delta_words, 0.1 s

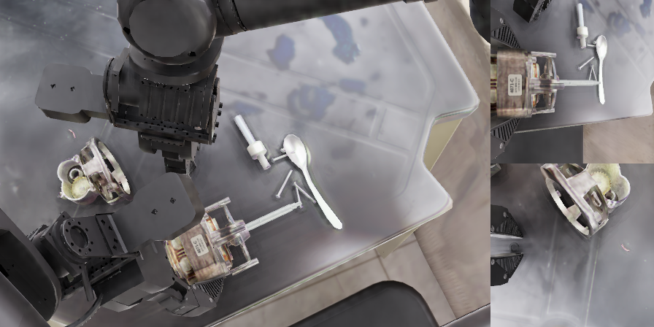R -72 807 224, 0 100 0, 18 0 98, 20. L -53 777 101, 41 90 18, 42 -1 -91, 77. Camera 821, 0 97 25, 100 0 0

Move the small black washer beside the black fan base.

R right 5 up 15 away 3 ccw 2 tipleft 2 open 3 L right 4 up 5 away 5 tipaway 1 close 41
